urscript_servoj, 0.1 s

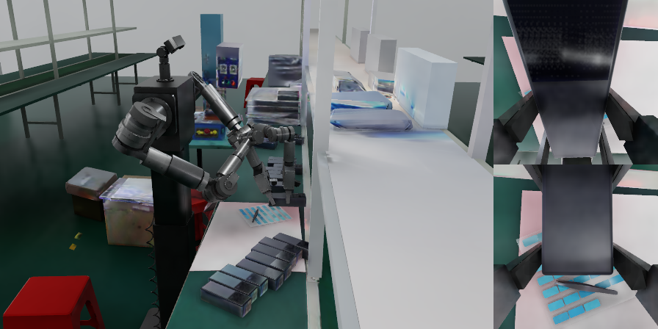R joints 146 -107 -141 -72 16 103 51, 443 38 81, 41 4 -91, 8 -100 0, 66. L joints -135 -109 150 -62 -30 101 -67, 511 44 85, 0 1 -100, 8 -100 -1, 53. Camera 521 -1774 903, -10 93 -34, 99 11 0
servoj([2.5482, -1.8712, -2.4550, -1.2615, 0.2754, 1.7976, 0.8920]) # right
rq_move(46) # right
servoj([-2.3627, -1.9029, 2.6112, -1.0835, -0.5315, 1.7576, -1.1731]) # left
rq_move(86) # left

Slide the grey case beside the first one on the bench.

servoj([2.5372, -1.8688, -2.4627, -1.2883, 0.2727, 1.8148, 0.9036]) # right
rq_move(27) # right
rq_move(128) # left
